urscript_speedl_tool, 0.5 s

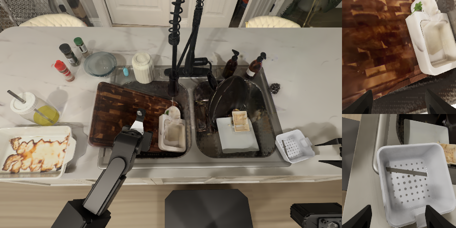R 579 672 158, -60 78 15, -9 -25 96, 55. L -112 652 224, 7 87 48, 97 6 -25, 56. Camera 950, 1 90 43, 100 -1 0

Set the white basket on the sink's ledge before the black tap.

speedl(in_tool([-0.007, -0.027, -0.012, 0.13, -0.03, -0.18]), a=5) # right
rq_move(112) # right
speedl(in_tool([-0.002, 0.001, 0.000, 0.00, 0.00, 0.00]), a=5) # left
rq_move(112) # left
